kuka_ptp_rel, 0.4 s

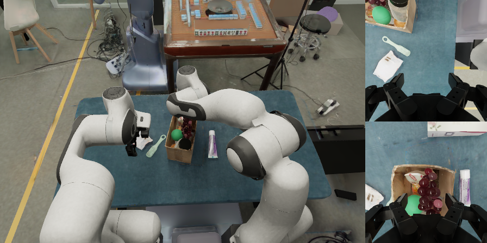R joints 27 19 1 -109 -1 128 -7, 552 33 188, 1 0 -100, -18 -98 0, 72. L joints 0 -41 0 -154 -1 112 45, 327 249 303, -1 -2 -100, -100 -1 1, 85. Camera -125 45 1134, 57 1 -82, 0 -100 -1

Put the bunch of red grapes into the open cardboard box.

R: PTP_REL {A1 0.97, A2 -8.87, A3 1.73, A4 -1.84, A5 -0.07, A6 -7.13, A7 2.67}
